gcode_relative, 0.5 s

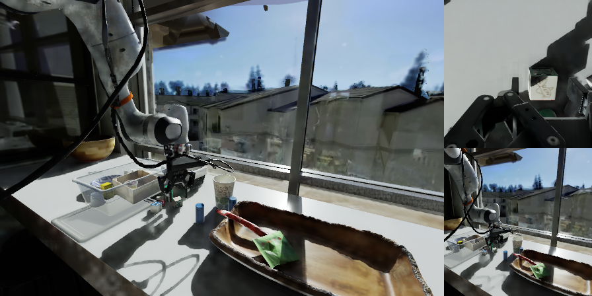R 595 74 36, -1 -1 -100, -90 43 0, 58. Camera 89 -414 389, 84 49 -22, 51 -86 2

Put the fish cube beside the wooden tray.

G91 G1 X0.2 Y-0.2 Z-6.9 A0.0 B0.0 C0.0 S58.5
